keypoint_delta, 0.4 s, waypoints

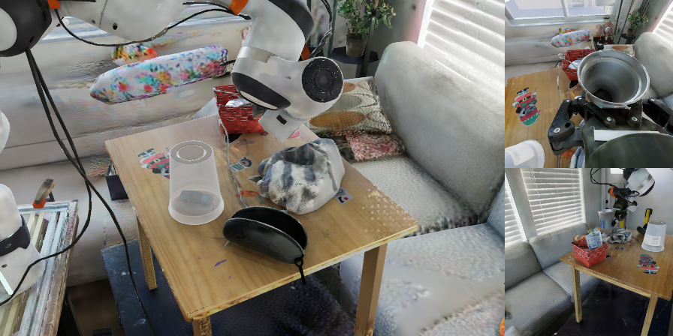R 67 518 946, -13 59 79, 99 0 16, 83. Camera 647, 0 58 81, 100 0 0

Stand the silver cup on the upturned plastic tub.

R395388403495505494504506496
